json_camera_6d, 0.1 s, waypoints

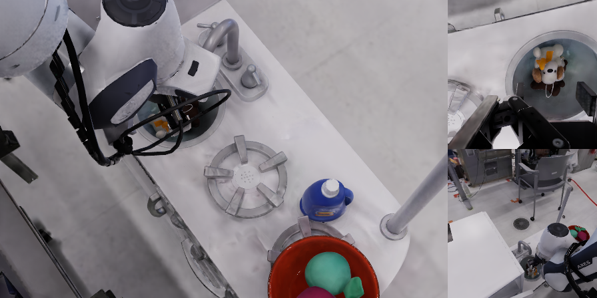R -89 -68 1010, 2 28 96, -43 -87 26, 62. Camera 983, 0 -35 -94
{"arm": {"position": [-0.089, -0.068, 1.010], "rotation": [-0.904, 0.416, -0.099, -0.427, -0.866, 0.259], "gripper": 0.062}}

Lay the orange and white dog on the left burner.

{"arm": {"position": [-0.092, -0.072, 1.031], "rotation": [-0.879, 0.461, -0.123, -0.476, -0.834, 0.279], "gripper": 0.063}}
